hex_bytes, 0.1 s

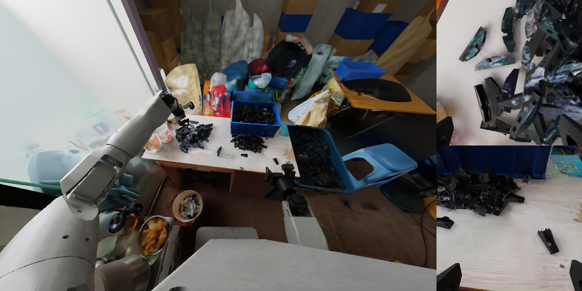R 305 618 278, 1 39 92, 100 -1 -1, 89. L -228 564 609, 18 93 33, 45 22 -87, 89. Camera 714, -1 82 57, 100 1 0

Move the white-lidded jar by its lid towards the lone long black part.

80080080080080080001E6457A17996BB66189D024
